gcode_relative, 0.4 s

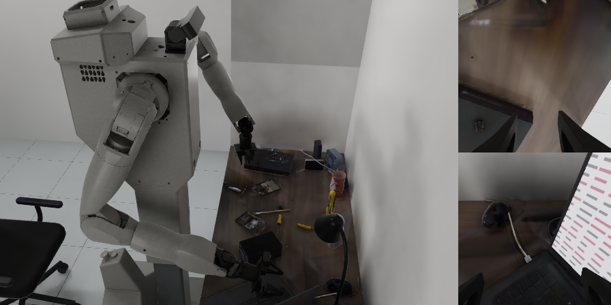R 452 -246 115, 94 -1 -35, -1 -100 0, 89. L 280 502 85, 0 1 -100, -97 -25 0, 36. Base. Camera 375 -1240 1334, -8 82 -56, 100 10 0

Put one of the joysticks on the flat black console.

T2 G91 G1 X-32.1 Y-33.6 Z0.1 A-0.4 B-0.1 C1.9 S37.3
